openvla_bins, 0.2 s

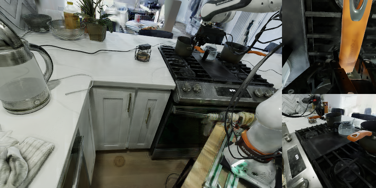R 393 -336 1004, -16 64 75, -98 -5 -17, 27. Camera 476, 15 -77 -63

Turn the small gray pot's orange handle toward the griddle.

139 124 135 133 100 105 0
